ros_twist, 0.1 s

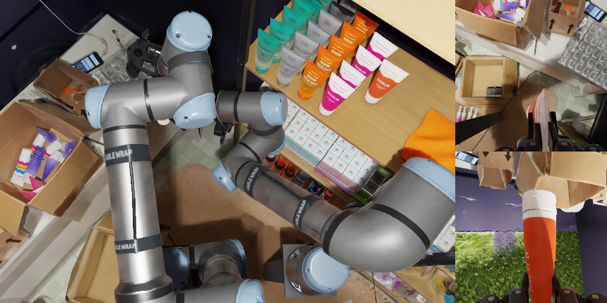R 410 221 560, 20 92 -33, -97 22 4, 24. L 409 214 602, 6 31 -95, 97 -25 -2, 10. Camera -12 64 1463, 31 -1 -95, -1 -100 1

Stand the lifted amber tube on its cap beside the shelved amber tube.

right_twist: {linear: {x: -0.013, y: -0.044, z: 0.001}, angular: {x: 0.00, y: 0.00, z: 0.00}}
right_gripper: {position: 0.000}
left_twist: {linear: {x: 0.010, y: 0.047, z: 0.010}, angular: {x: 0.00, y: 0.00, z: 0.00}}
left_gripper: {position: 0.050}
